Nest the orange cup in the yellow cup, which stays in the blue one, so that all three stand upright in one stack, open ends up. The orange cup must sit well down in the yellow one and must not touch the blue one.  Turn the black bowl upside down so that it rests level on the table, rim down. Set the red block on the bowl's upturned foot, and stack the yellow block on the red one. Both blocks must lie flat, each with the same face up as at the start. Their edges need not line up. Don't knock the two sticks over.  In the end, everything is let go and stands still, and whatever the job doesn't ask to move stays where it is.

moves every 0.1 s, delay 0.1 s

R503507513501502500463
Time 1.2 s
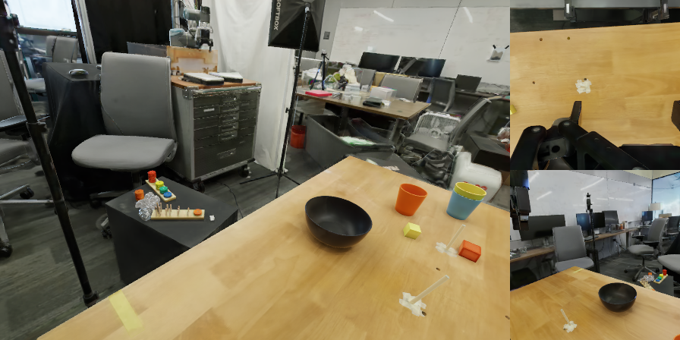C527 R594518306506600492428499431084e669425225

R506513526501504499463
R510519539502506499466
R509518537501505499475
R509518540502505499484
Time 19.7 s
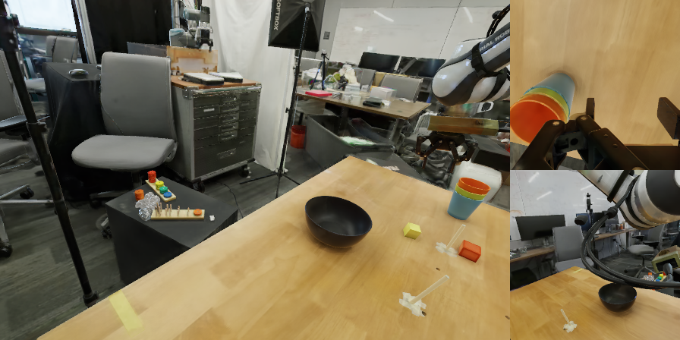C527 R644572415517598503415513552062e632457305

R470492472504502496500
R468493472504501496500
R468493472505501495500
R464493471505501495500
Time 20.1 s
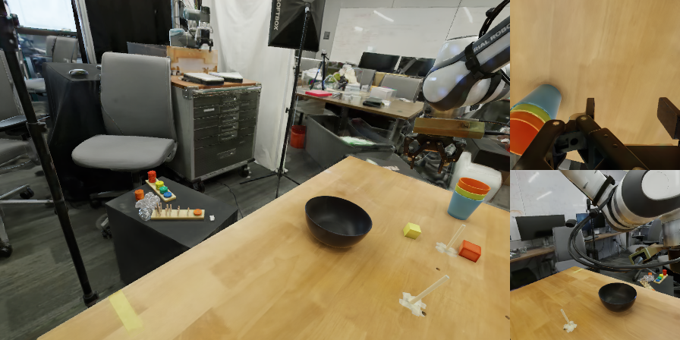C527 R632572411520598508416513552062e626454300

R471494474504501496500
R469494473504501496500
R469494474505502495500
R465494473506502495500
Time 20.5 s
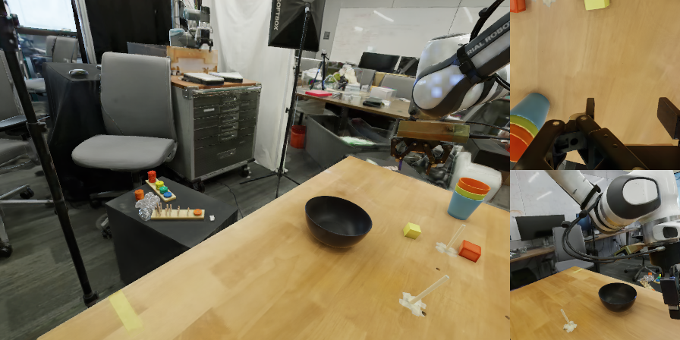C527 R621572407523596513416514552062e621452296

R471495475505501496500
R469496475505501496500
R469496475505501496500
R466495475506501496500
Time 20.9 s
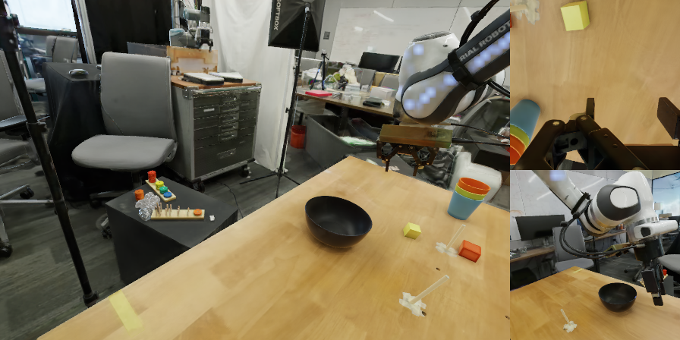C527 R609572403527595517416514553062e615451291

R473495478505501496500
R471496478505501496500
R470498478505501496500
R466499478506501495500
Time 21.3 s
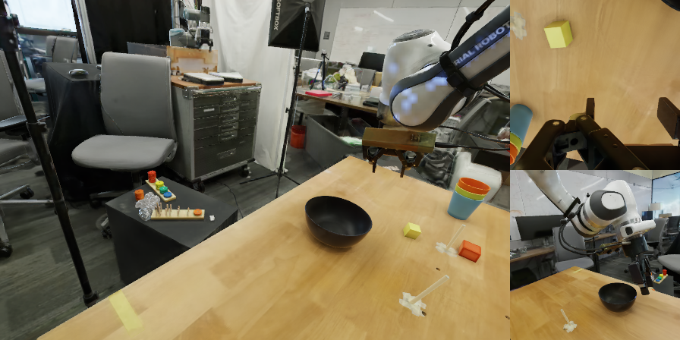C527 R598571399529593522416514553062e610451287

R474500481505501496500
R472501481505501495500
R471502482506501495500
R467501482507501494500
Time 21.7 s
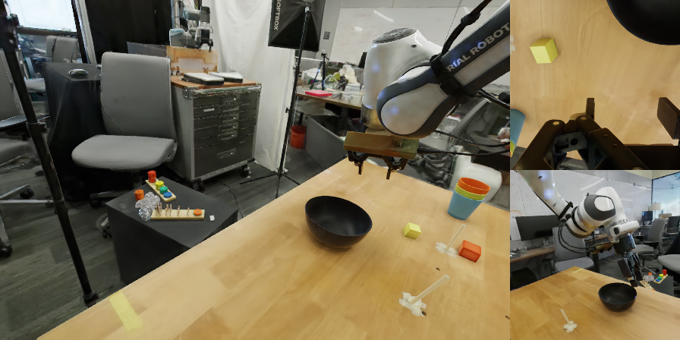C527 R586571395531591526416513553062e605452283

R474500486506501495500
R471500487506501494500
R470500488506502494500
R466500487507502493500
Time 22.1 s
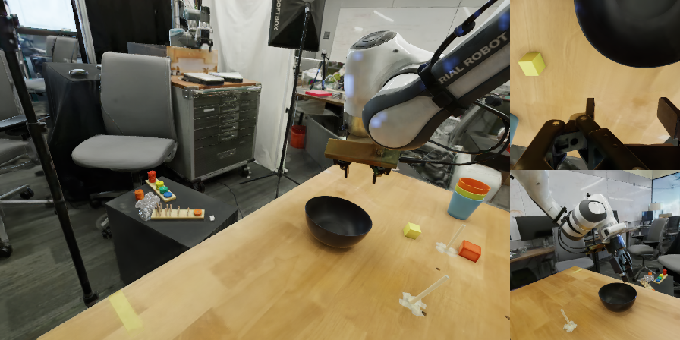C527 R575573390532589531416512553062e600453279

R473499489505502493500
R471499488506502493500
R470499489506502493500
R468499489507502492500
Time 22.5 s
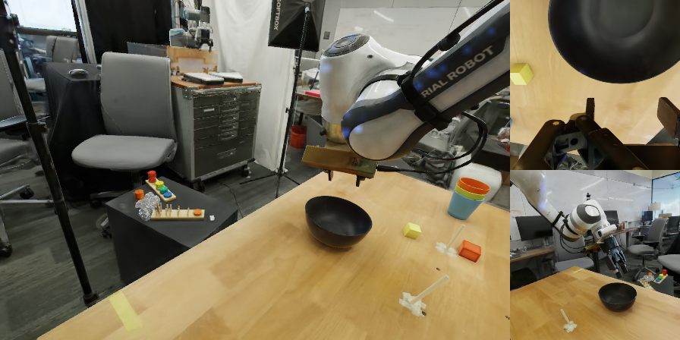C527 R564574386535587535416512553062e595457275

R474498491506502493500
R477499492506502493500
R482499494506503493500
R485498495506503494500
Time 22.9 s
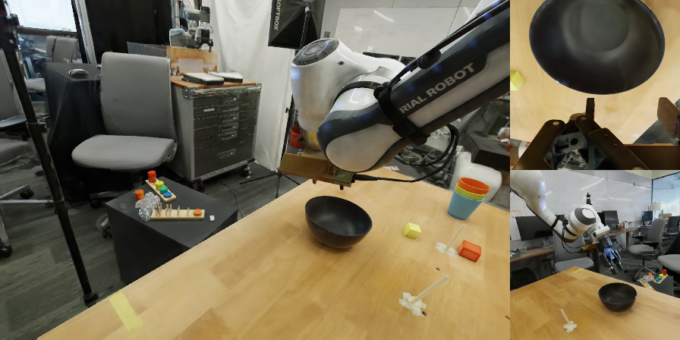C527 R553575383537584539416513553062e590461273

R487498496505503494500
R490497497505502495500
R493496497504502495500
R496496497504502495500
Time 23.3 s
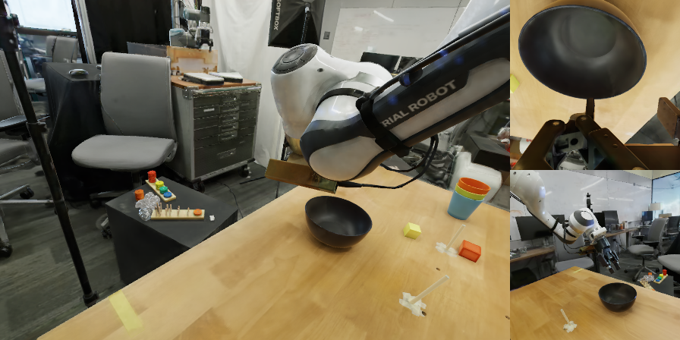C527 R547576381539583541416513553062e587465271

R497495497504503495500
R497495497504503495500
R497495497504503495500
R499495497504502496500
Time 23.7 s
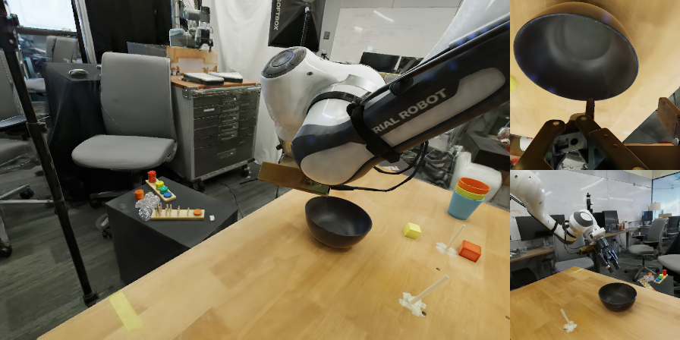C527 R545576381540581542416513553062e586467271

R502495498503502496500
R505494499503502496500
R506494499503503496500
R506493499503503497500
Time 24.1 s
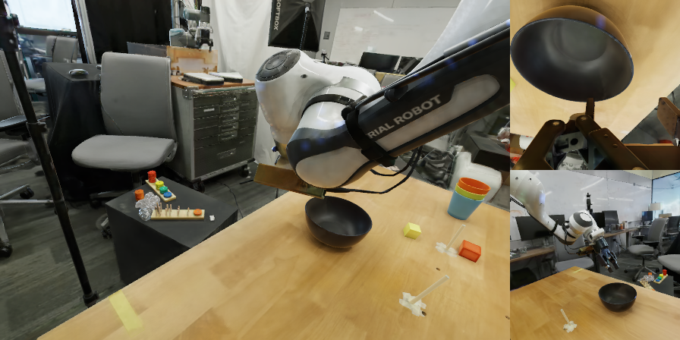C527 R543577380540581543416513553062e585468271

R506494499502503497500
R505495498502502497500
R503496498
R502498499
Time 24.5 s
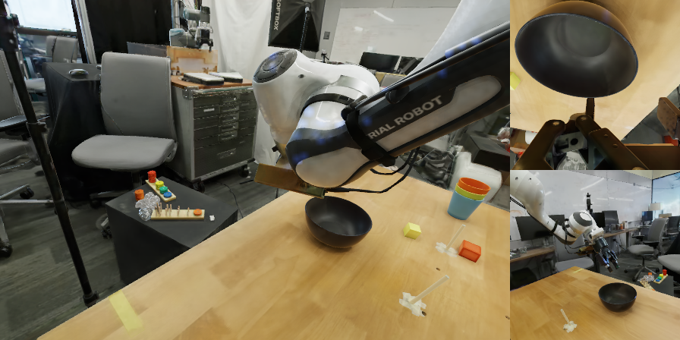C527 R544575380543579544418514555062e585468270

hold
hold
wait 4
R499505510504500496500
R498509521509500491500
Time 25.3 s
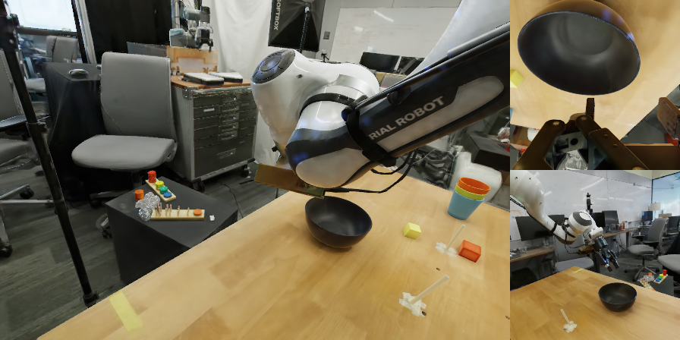C527 R545575380544578544418514556062e584469270

R499517526514500486500
R499524528517499484500
R500531525517499484500
R501534524517499485500
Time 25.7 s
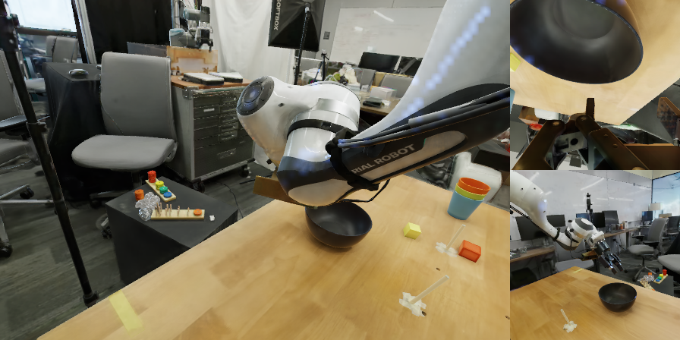C527 R547579386553567552421518558062e581479271

R502532521512499489500
R502528520508498494500
R502522517504499497500
R501514514
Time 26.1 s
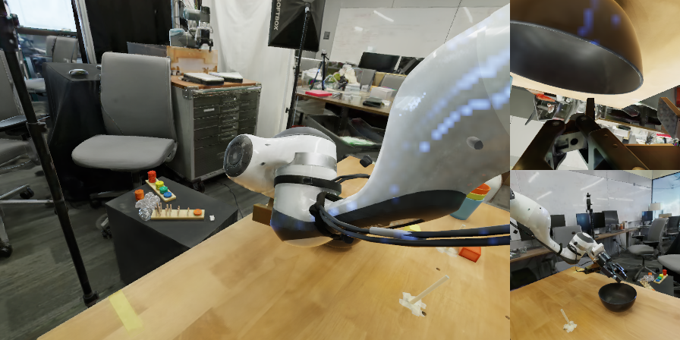C527 R549589390560554559422520560062e578494271

R500511513
R500510510
R501510508
R501510506
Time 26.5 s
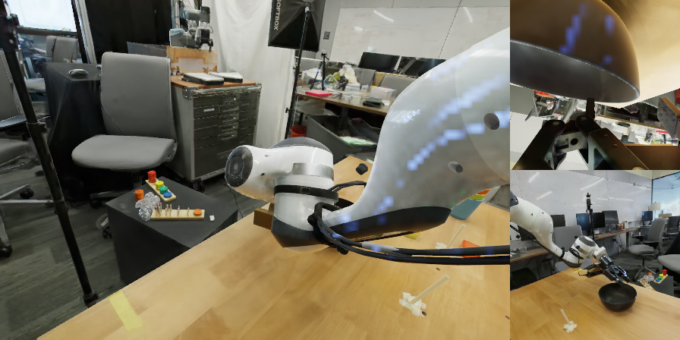C527 R550592393560553560422520560062e578498273

R501511505
R501512505
R501510504
R500508503
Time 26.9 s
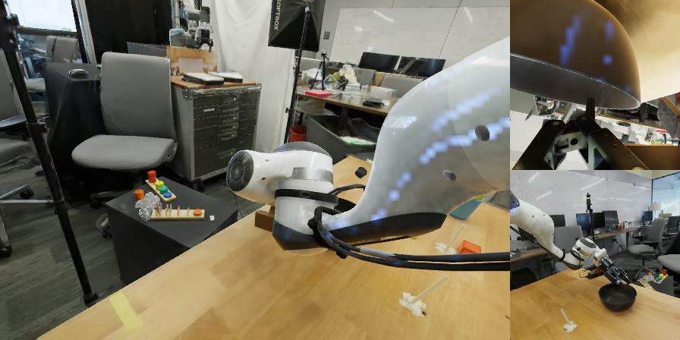C527 R551594394560552561422520560062e578500274

R500506502
R499505501499500502460
R500505501499499502460
R500505501499499502460
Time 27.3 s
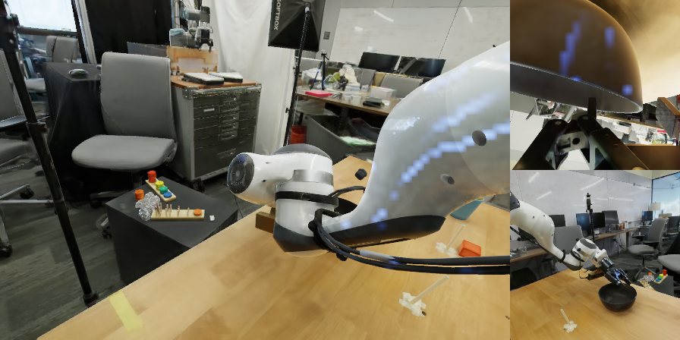C527 R551595394560552561423520560054e578500274

R500505501499499502460
R500505501499499502460
R500505501499499502469
R500505501499499502478
